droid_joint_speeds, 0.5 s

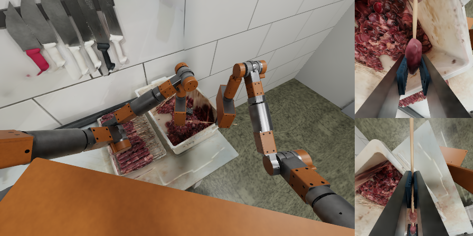R joints 148 -102 -108 -64 11 122 108, 497 -98 216, -1 0 -100, -99 -12 0, 2. L joints -128 -104 140 -84 -24 118 21, 475 80 205, -1 0 -100, -99 -15 1, 15. Torso joints 293. Base. Head 12 54. Camera 60 11 810, 57 11 -81, 20 -98 1

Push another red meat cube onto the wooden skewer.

[0.00, 0.00, 0.00, 0.01, 0.00, 0.00, 0.00, 1.00, -0.06, -0.14, 0.03, 0.24, 0.02, -0.10, -0.02, 0.89, 0.000, 0.000, 0.000, 0.000, 0.00, 0.00]
